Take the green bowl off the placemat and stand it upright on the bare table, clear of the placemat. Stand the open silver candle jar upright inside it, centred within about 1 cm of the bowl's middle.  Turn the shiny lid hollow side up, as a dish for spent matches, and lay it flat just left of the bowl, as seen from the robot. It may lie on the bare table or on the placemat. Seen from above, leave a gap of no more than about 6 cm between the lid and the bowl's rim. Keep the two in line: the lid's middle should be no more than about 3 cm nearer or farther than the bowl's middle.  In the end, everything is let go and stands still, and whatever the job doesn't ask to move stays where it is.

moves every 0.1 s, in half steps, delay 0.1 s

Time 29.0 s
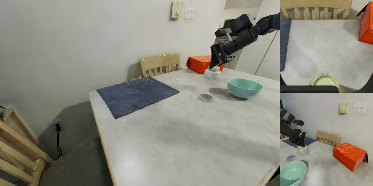C530 R602547407469567567591500542055

R588454456503518501490
R583474456501518502490
R582478459501518502490
R577472462504518503490
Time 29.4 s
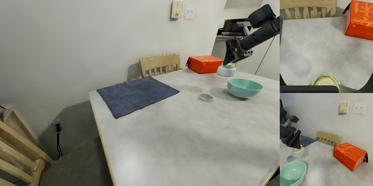C530 R615544400475568569594499535055

R579466465507518505490
R575464470510516506490
R570470470510516506490
R546470485512512505490
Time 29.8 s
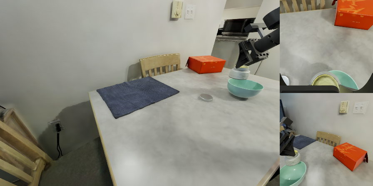C530 R628545393482570569596498527055

R529478494512508505490
R519484501514506506490
R517490502514504506490
R519488501514506506490
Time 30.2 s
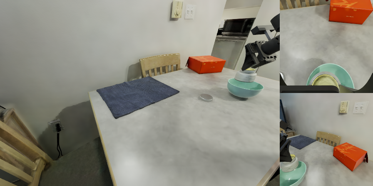C530 R633548389484571569597498523055

R515478508514504506490
R510470511516504505490
R511468512517504507490
R512472510516504505490
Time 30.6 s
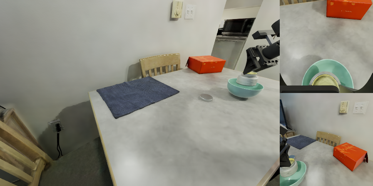C530 R635552388486571569598498522055

R513476507514504506490
R509472509513502504490
R506466511513502504490
R502462512514500506490
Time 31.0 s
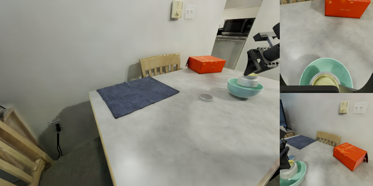C530 R637553388486571569598498521055

R502460512514500506490
R503462510513500504490
R503462510513500504490
R502466508512500505490
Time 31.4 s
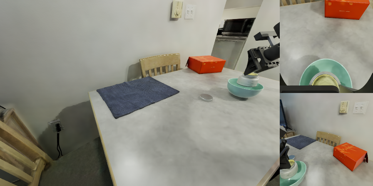C530 R637552388486569571598499521055

R499478507508500503490
R499494503
R498504501
R497506499
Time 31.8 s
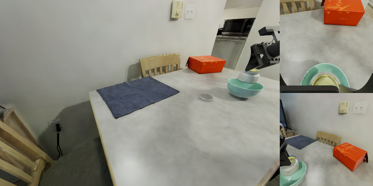C530 R637548389485565574598499520055

R497506499
R499506498
R499504498
R499504498
R499504498
R500504500
R500504500
R500504500
R500504500
R502504499
R502504499
R502504499
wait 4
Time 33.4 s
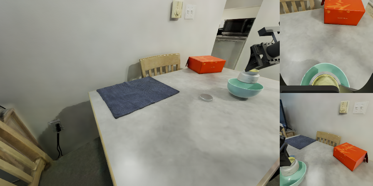C530 R637548389485566574598499520055

hold
R500530500
R499556503
R500572504
R500572504
R499552512505502502490
R497530520513502502490
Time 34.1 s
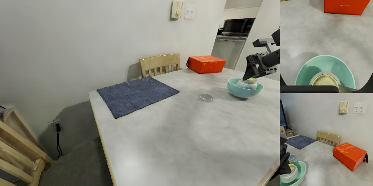C530 R638561387486570570598499520055

R496518522513502504490
R497510520513500504490
R497510515511500503490
R496510513508500503490
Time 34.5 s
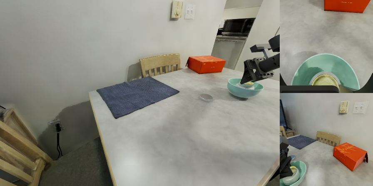C530 R637566388486569571598499520055

R497514511508500503490
R498516510505500502490
R499516507505500502490
R499512507
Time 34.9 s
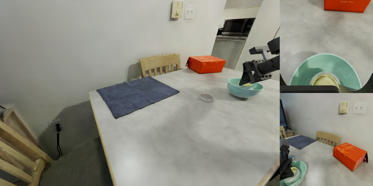C530 R637568389486568572598499520055

R498508505505500502490
R499508503
R500506500
R500506500
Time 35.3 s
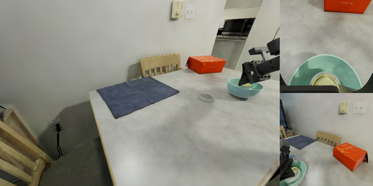C530 R637568390485567573598499520055

R500506500
R500506500
R499506498
R501506497
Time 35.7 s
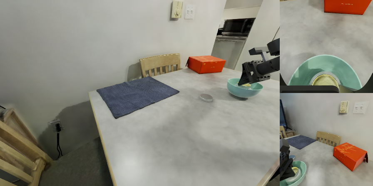C530 R637568390485565574598499520055

R501506497
R500506496
R500506496
R500506496
R500506496
R500506496
R500506496
R500506496
R500506496
R500506496
R500506496
R500504496
R500504496
R500504496
R500504496
R501504497
R501504497
R501504497498500501520
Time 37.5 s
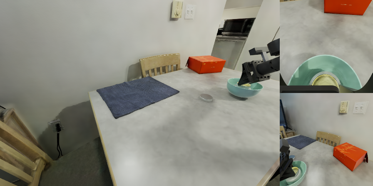C530 R637568390485565575598499520055

R501504497498500501520
R501504497498500501519
hold
R502490504
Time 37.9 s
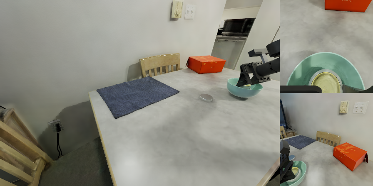C530 R637571389485567573598500521075

R500488504
R500488504
R500488504
R500488504
R497466504
R496444502
R475414495511494503500
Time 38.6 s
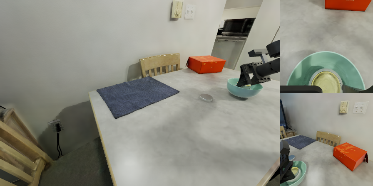C530 R637570388485567572598500521074

R453390493519488506500
R431406484525480509500
R413434476525476509500
R418468473521476509500
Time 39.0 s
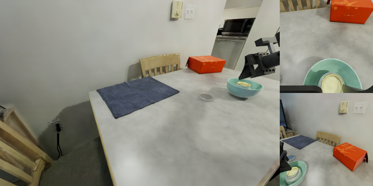C530 R631556387479560577597501526074

R418492468521476509500
R419496470524476512500
R421486478527478513500
R416484483531478516500
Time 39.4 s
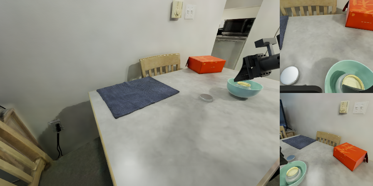C530 R619558380467554578592501538074

R414484486534478518500
R417490485533478516500
R424510488531480516500
R431526493528484515500
